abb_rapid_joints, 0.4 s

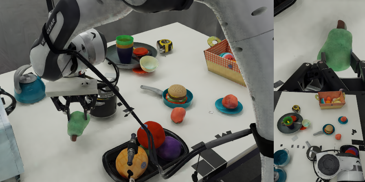R joints 18 33 -9 -108 8 142 32, 625 100 87, 0 1 -100, 48 87 0, 47. Camera -101 368 698, 68 -46 -57, -56 -83 0
MoveAbsJ [17.8,33.4,-9.3,-108.4,8.2,142.1,32.3], vmax, fine, tool0;
g_MoveTo 47.3;

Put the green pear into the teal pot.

MoveAbsJ [18.0,33.8,-9.5,-108.1,7.6,142.2,32.9], vmax, fine, tool0;
g_MoveTo 9.5;
